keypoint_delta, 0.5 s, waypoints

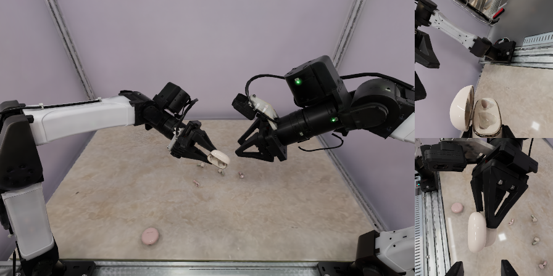R 77 312 345, -77 61 21, 28 2 96, 32. L 7 370 374, 81 32 -50, -52 79 -34, 23. Camera 642, -1 64 77, 100 1 0

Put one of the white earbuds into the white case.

R501513610512506453485506448 L504538502508467490502487502
